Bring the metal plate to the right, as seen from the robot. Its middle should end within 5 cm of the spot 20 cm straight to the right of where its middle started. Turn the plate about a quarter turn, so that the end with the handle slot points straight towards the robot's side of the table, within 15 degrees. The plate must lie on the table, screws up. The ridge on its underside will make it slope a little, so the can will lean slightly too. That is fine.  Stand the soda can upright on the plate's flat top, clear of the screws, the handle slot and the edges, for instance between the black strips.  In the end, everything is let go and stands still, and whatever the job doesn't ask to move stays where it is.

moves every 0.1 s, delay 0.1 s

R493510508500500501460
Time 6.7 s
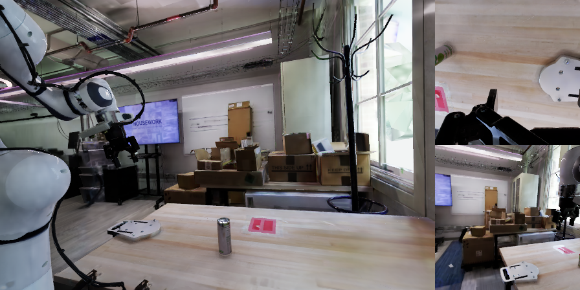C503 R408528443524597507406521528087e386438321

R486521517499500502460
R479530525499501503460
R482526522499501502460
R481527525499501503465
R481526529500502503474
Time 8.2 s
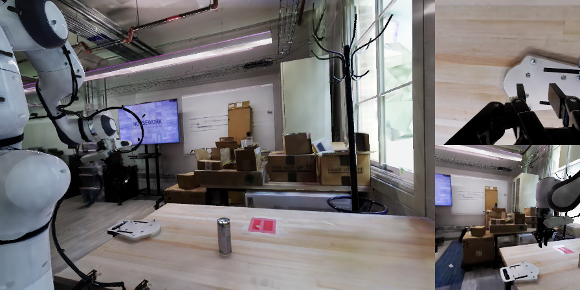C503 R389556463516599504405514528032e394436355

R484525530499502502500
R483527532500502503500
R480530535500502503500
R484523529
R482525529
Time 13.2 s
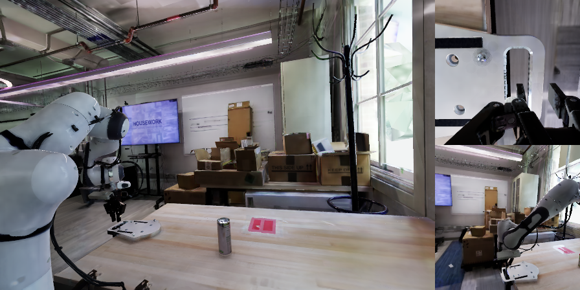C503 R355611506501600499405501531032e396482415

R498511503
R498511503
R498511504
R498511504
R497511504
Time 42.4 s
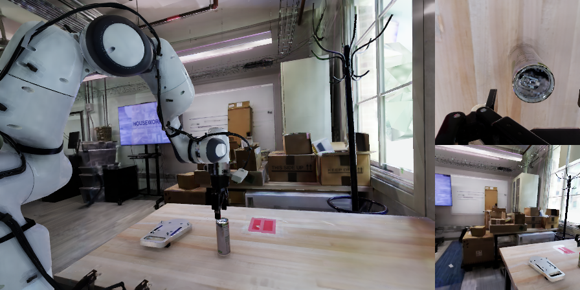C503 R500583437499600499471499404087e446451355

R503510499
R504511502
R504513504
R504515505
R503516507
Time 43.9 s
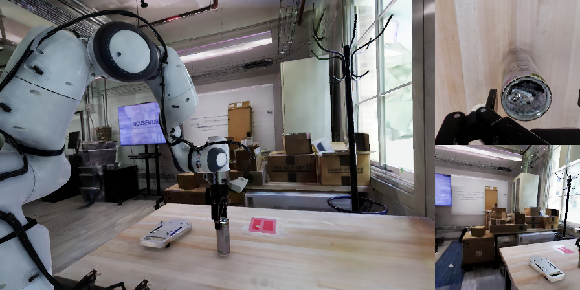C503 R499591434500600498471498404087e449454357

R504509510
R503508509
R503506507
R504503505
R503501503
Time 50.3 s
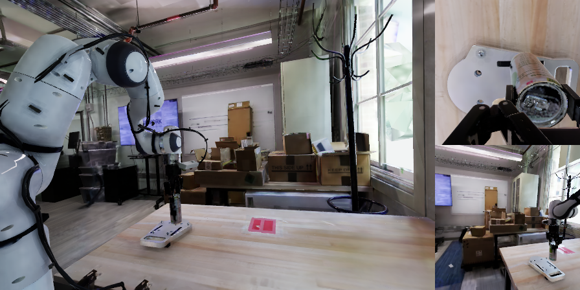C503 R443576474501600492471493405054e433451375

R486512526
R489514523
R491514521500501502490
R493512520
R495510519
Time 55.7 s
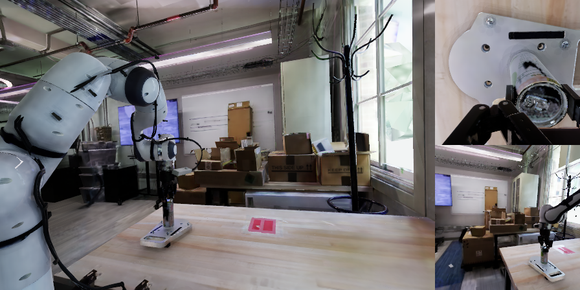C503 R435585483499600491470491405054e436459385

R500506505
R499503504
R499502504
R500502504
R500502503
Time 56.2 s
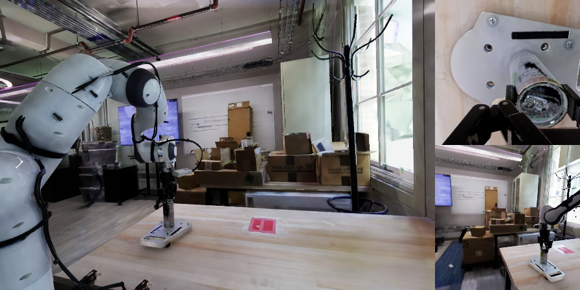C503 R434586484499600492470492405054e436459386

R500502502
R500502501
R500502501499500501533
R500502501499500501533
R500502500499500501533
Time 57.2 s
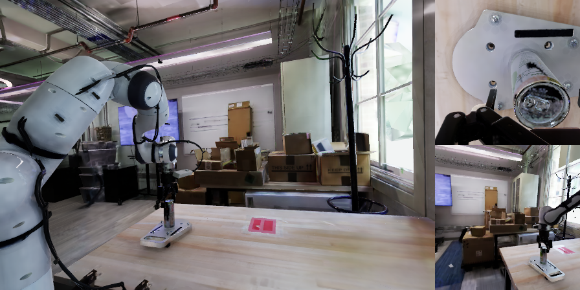C503 R434587485498600492470492405087e437461387

R500498497
R500498498
R500498498
R500498499
hold
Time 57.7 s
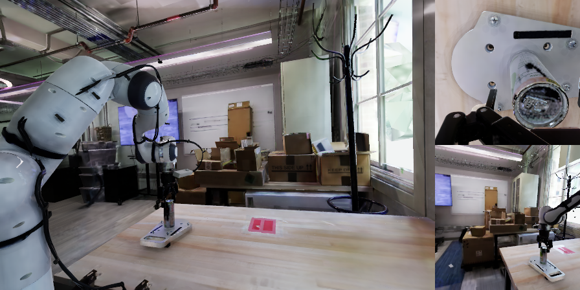C503 R435587484498600491470491405087e437461387

hold
R500476501
R500454503
R500434504
R501422504
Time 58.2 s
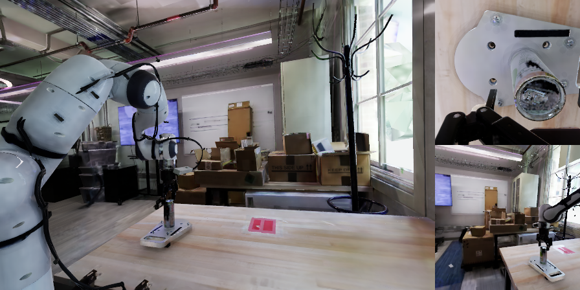C503 R435576487498600491471490405087e435458385

R502442500
R502466496
R501489494
R500501494
R500504495
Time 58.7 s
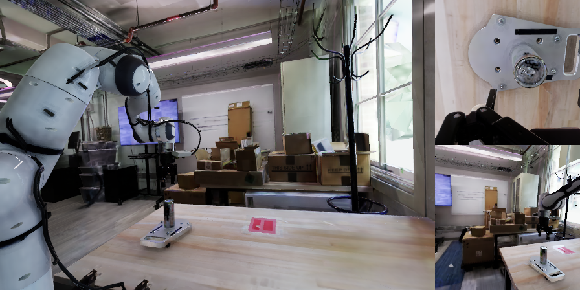C503 R435563487500600491472491405087e430453381

R500504495
R500504496
R499502498
R498501500
R497500501
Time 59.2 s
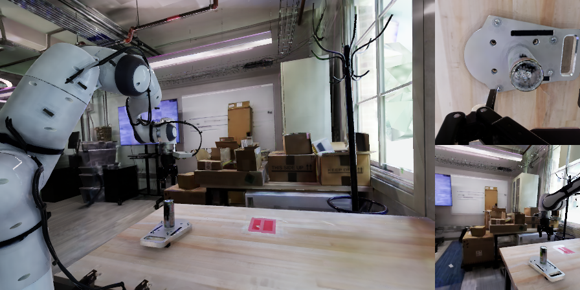C503 R435564486498599490471490405087e431453381

R498500502
R499500502
R501500502
hold
hold
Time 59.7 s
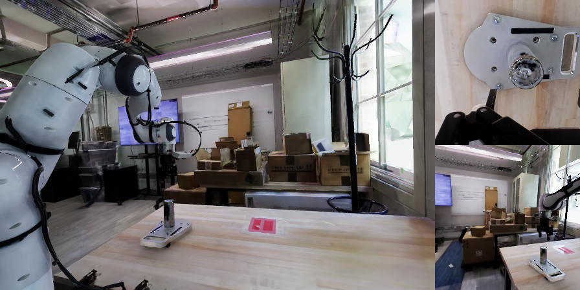C503 R435564486498600491471490405087e431453381

hold
hold
hold
hold
hold
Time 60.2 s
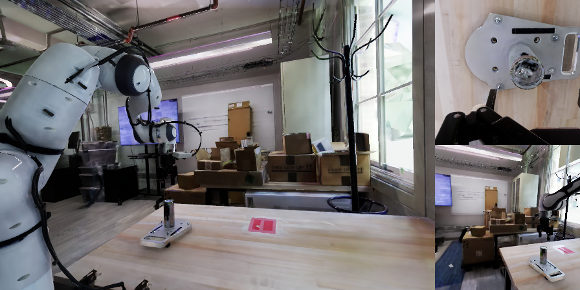C503 R435564486498600491471491405087e431453380

hold
hold
hold
hold
hold
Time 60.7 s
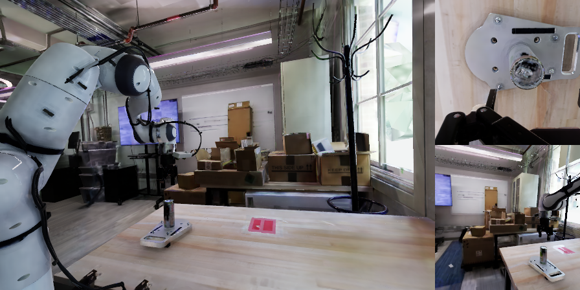C503 R435564486498600491471491405087e431453380

hold
hold
hold
hold
hold
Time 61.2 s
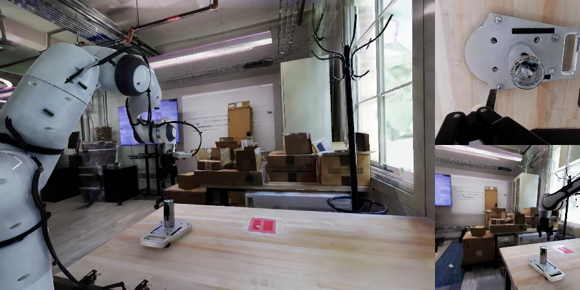C503 R435564486498600491471491405087e431453380

done
